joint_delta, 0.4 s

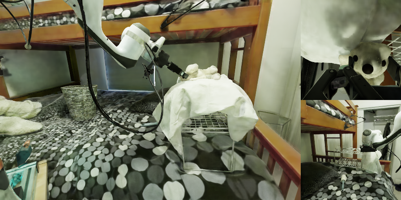R joints -8 15 19 -105 -76 138 96, 751 19 412, 64 -50 -58, 60 80 -4, 52. Camera 226 -500 514, 50 81 -29, 84 -54 -4

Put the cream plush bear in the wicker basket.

R499449510511582473411460
